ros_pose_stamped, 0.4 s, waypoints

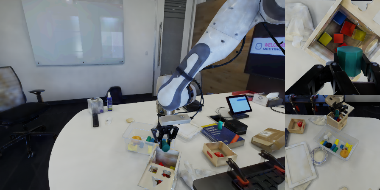R 383 321 188, -17 1 -99, 6 100 0, 40. Camera -149 614 669, 89 -29 -34, -30 -95 2
pose: {position: {x: 0.3828, y: 0.3205, z: 0.1879}, orientation: {x: -0.031, y: -0.996, z: -0.003, w: 0.086}}
gripper: {position: 0.0397}

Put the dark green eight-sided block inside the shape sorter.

pose: {position: {x: 0.3688, y: 0.3228, z: 0.1879}, orientation: {x: -0.001, y: -0.997, z: -0.015, w: 0.079}}
gripper: {position: 0.0004}
